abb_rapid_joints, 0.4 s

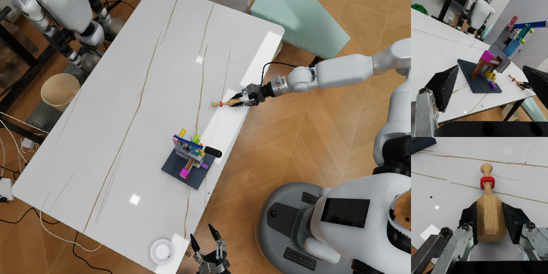R joints -134 -4 73 103 79 2 -10, 553 -320 25, 74 45 -49, 52 -86 0, 34. L joints -5 8 71 -121 -107 -21 24, 456 237 159, 79 -61 -3, -51 -68 53, 85. Camera 450 205 1100, 13 -28 -95, -91 -41 0
T_ROB_R: MoveAbsJ [-134.1,-4.0,73.0,102.6,78.9,1.8,-10.3], vmax, fine, tool0;
T_ROB_R: g_MoveTo 33.5;
T_ROB_L: MoveAbsJ [-4.9,7.6,71.2,-120.7,-107.3,-21.4,24.4], vmax, fine, tool0;
T_ROB_L: g_MoveTo 84.9;

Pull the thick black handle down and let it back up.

T_ROB_R: MoveAbsJ [-134.1,-3.9,72.9,102.6,78.8,2.0,-10.2], vmax, fine, tool0;
T_ROB_R: g_MoveTo 48.8;
T_ROB_L: g_MoveTo 84.6;
